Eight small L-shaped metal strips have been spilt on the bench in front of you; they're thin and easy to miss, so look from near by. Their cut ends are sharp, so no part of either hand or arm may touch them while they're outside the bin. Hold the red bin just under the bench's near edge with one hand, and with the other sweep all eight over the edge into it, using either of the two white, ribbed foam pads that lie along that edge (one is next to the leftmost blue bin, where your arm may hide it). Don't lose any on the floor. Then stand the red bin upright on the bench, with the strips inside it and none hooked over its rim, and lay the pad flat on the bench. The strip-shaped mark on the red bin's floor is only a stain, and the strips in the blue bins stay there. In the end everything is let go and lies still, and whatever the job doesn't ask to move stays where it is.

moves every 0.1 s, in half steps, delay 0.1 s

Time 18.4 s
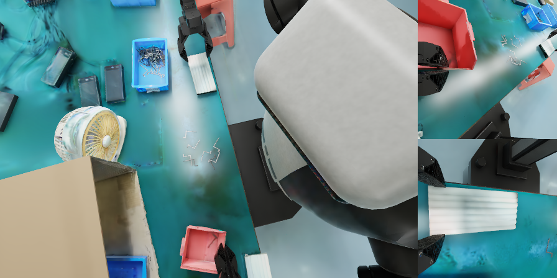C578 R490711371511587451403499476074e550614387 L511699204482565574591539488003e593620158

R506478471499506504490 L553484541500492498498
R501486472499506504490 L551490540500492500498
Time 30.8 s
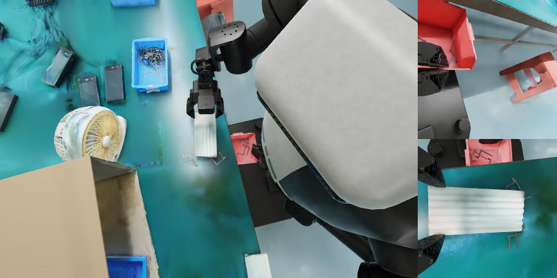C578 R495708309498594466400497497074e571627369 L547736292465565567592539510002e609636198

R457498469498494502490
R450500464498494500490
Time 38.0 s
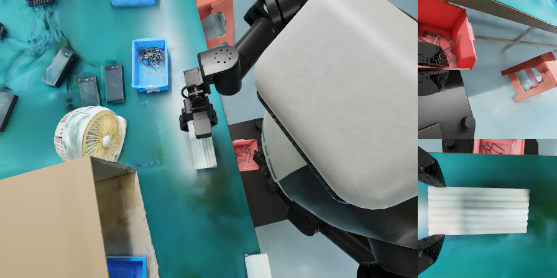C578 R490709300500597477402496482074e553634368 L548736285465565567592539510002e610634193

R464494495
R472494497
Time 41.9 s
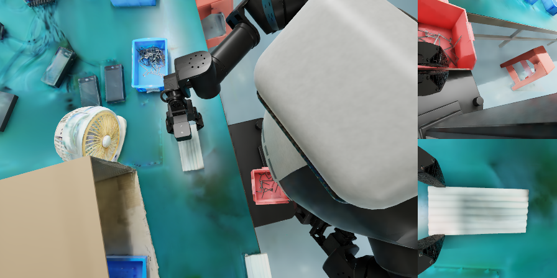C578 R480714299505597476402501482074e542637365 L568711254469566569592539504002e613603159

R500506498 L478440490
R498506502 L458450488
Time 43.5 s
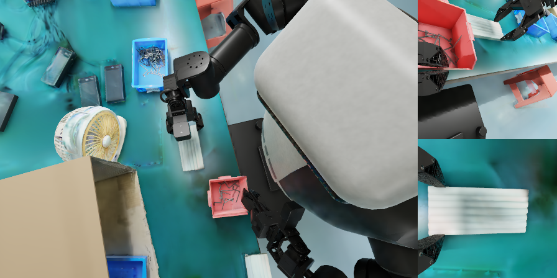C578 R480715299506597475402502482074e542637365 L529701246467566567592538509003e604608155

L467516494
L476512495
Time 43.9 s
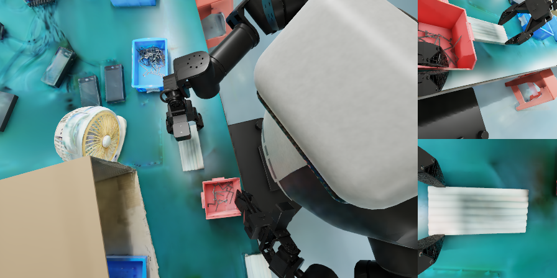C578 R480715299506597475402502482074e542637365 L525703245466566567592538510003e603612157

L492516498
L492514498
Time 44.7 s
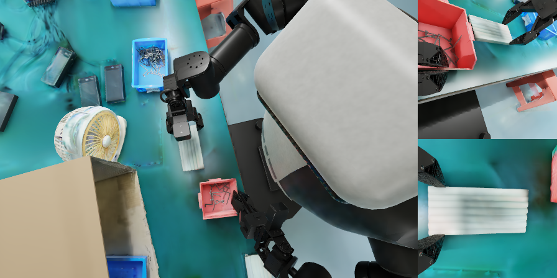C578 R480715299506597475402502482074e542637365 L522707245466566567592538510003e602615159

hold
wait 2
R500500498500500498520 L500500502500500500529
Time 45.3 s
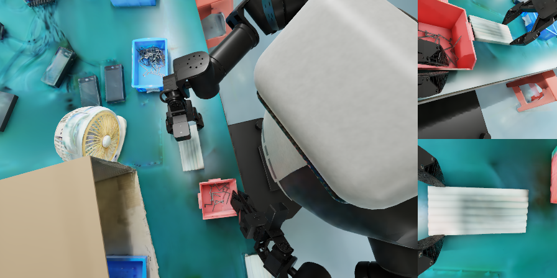C578 R480715299507597475402502482080e542637365 L522707245465566567592538510014e602615159

R498500500500500500508 L500500500500500500509
hold
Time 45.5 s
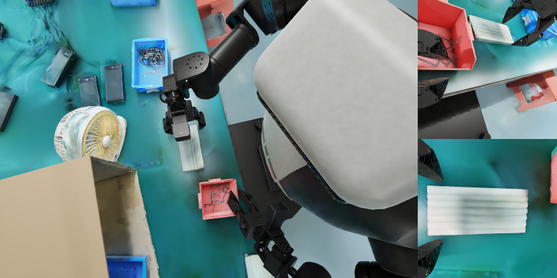C578 R480716299507597475402502482092e541637365 L522707245465566567592538510029e602615159

hold
hold
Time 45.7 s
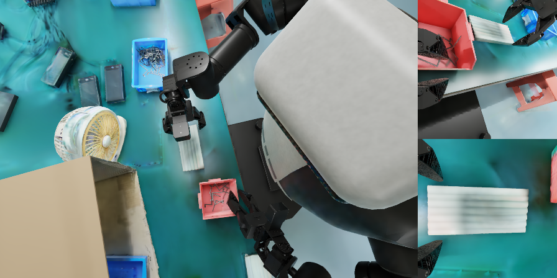C578 R480715299507597475402502482092e541637365 L522707245465566567592538510029e602615159

hold
R500498500
hold
R499474506 L511480486
R495448513 L519460473
R490422520 L532438459
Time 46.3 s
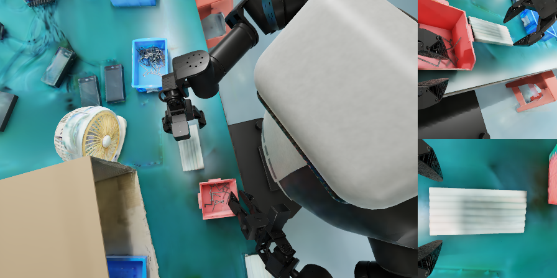C578 R480711300507597475402503482092e541636366 L524703242465565567592538511029e602610155

R491410525 L539426455
R492420521 L541436445496500499500
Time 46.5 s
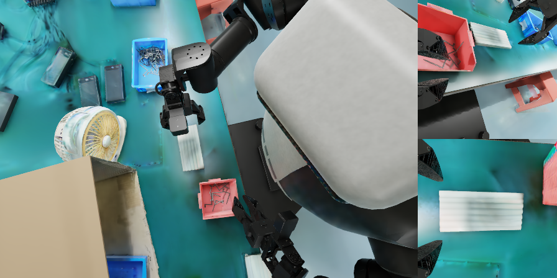C578 R479702302508597475402503482092e540634369 L527696238464565567591539512029e598598148

R496458511e480476529 L530454473498504500500
R498466510e476472530 L532452494502508498500e534454504
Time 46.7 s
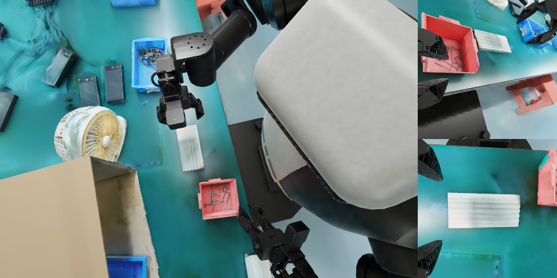C578 R479697303507597475402503482092e538632372 L530691233464566566591539511029e594588143

R498476508 L525460488502502498500e594480532
R496488501 L505484476
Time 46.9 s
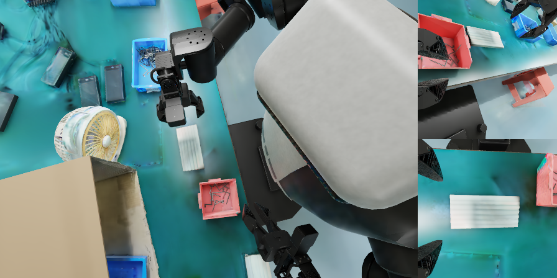C578 R478694304507597475402502482092e537630374 L533687233466565568592538510029e597585144

L498496491
hold
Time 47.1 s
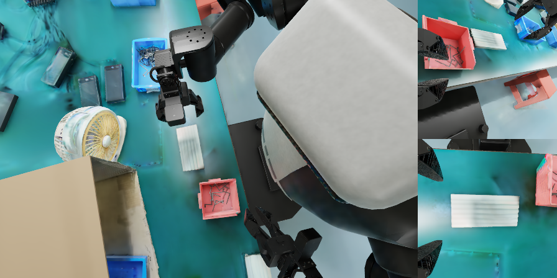C578 R478694304507597475402502482092e536630374 L532686232465566567592538511029e601584145

hold
hold
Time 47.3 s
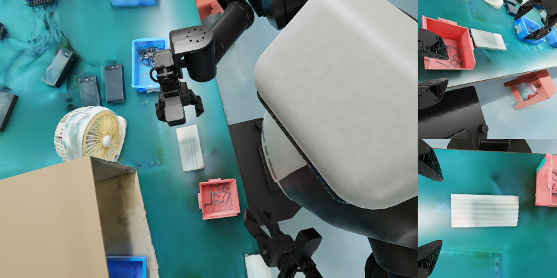C578 R478694304507597475402502482092e536630374 L532686232465566567592538511029e601584145

hold
hold
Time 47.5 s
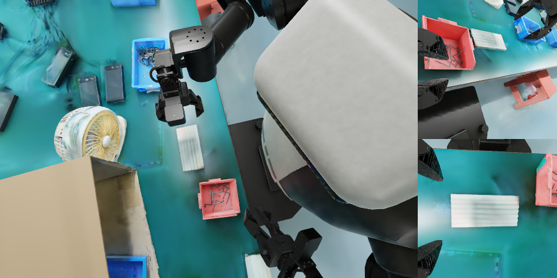C578 R478694304507597475402502482092e536630374 L533686232465566567592538511029e601584145

hold
hold
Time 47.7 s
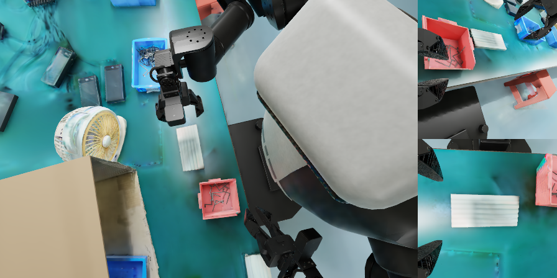C578 R478694304507597475402502482092e536630374 L533686232465566567592538511029e601584145

hold
hold
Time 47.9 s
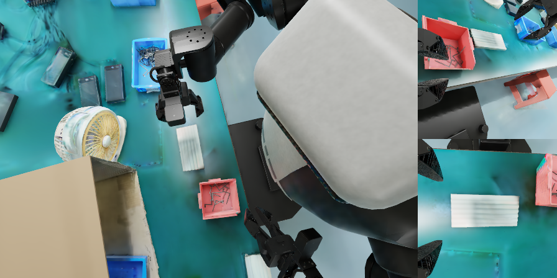C578 R478694304507597475402502482092e536630374 L533686232465566567592538511029e601584145

hold
hold
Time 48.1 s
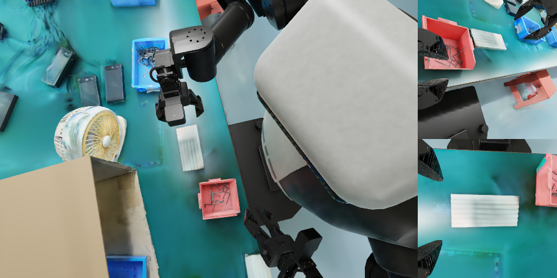C578 R478694304507597475402502482092e536630374 L533686232465566567592538511029e601584145

hold
hold
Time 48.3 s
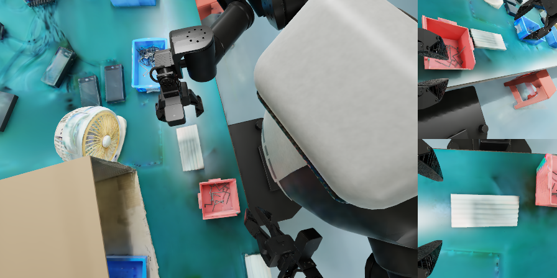C578 R478694304507597475402502482092e536630374 L533686232465566567592538511029e601584145

done
